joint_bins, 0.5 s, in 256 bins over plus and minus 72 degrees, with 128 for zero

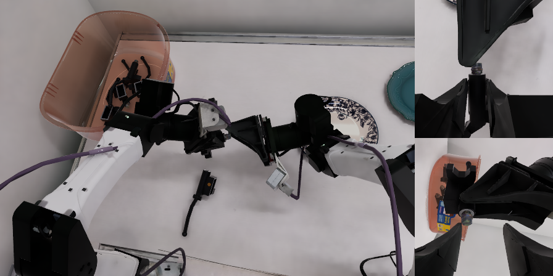R joints 33 114 57 45 -66 -113, 325 81 187, -18 98 -10, -21 6 98, 51. L joints -17 88 63 -32 48 53, 320 116 172, 18 -79 -58, -98 -17 -7, 22. Camera 2 3 876, 40 18 -90, 7 -98 -16

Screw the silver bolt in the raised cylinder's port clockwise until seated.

128 128 128 126 128 126 151 128 128 128 128 128 128 0
